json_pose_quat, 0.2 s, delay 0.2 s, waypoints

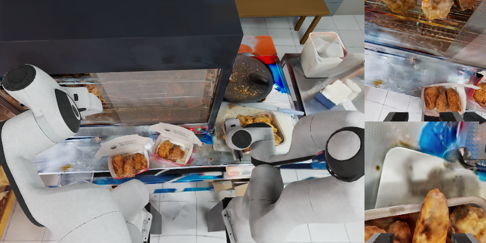R 333 -238 99, 39 -12 -91, 91 17 37, 46. L 276 368 462, 19 4 -98, 22 -97 1, 24. Camera -82 33 1100, 46 -2 -89, -4 -100 1
{"right": {"position": [0.333, -0.238, 0.099], "rotation": [0.191, 0.639, 0.740, 0.084], "gripper": 0.046}, "left": {"position": [0.276, 0.368, 0.462], "rotation": [0.007, -0.989, -0.113, -0.098], "gripper": 0.024}}

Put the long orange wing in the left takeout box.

{"right": {"position": [0.341, -0.237, 0.086], "rotation": [0.196, 0.646, 0.730, 0.103]}, "left": {"position": [0.277, 0.368, 0.462], "rotation": [0.007, -0.988, -0.114, -0.100]}}
